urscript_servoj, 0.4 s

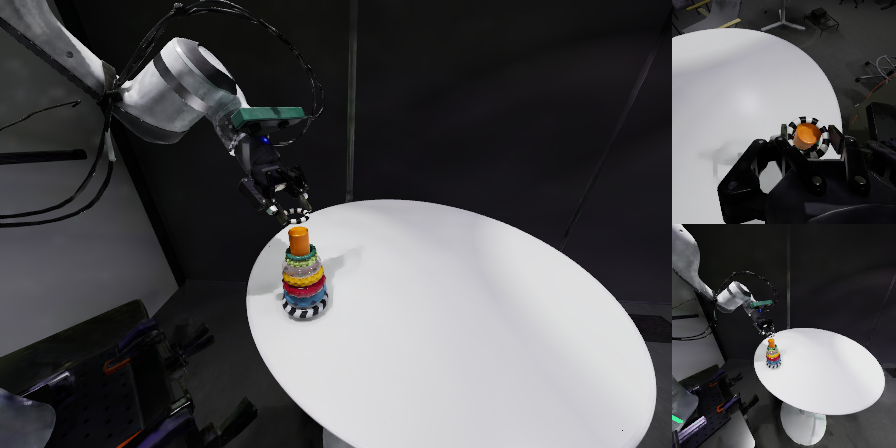R joints 0 -1 12 -135 -51 117 -54, 488 -56 221, 9 -70 -71, -99 -14 2, 59. Camera 255 -416 428, 60 64 -48, 72 -69 -2
servoj([-0.0018, -0.0224, 0.2080, -2.3624, -0.8914, 2.0503, -0.9438])
rq_move(84)

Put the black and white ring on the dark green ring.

servoj([-0.0223, -0.0583, 0.1877, -2.4345, -0.9527, 2.1233, -0.9245])
rq_move(112)
